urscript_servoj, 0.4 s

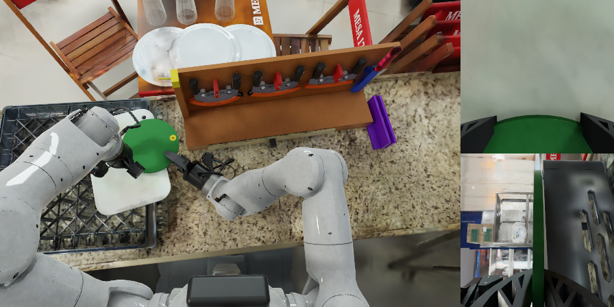R joints 8 -91 -58 -103 -141 -25 68, 402 190 110, 58 81 0, 0 0 -100, 6. L joints -64 -66 91 -108 71 -39 30, 372 296 119, -1 -1 -100, 64 77 -1, 76. Camera 137 4 974, 30 -1 -95, 0 -100 1
servoj([0.1337, -1.5963, -1.0148, -1.8004, -2.4586, -0.4303, 1.1787]) # right
rq_move(238) # right
servoj([-1.1198, -1.1471, 1.5888, -1.8783, 1.2375, -0.6746, 0.5190]) # left
rq_move(39) # left

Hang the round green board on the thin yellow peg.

servoj([0.2497, -1.5470, -1.0048, -1.8983, -2.4559, -0.4037, 1.1379]) # right
rq_move(255) # right
servoj([-1.3177, -1.1354, 1.6718, -1.8679, 1.4180, -0.6882, 0.7737]) # left
rq_move(40) # left
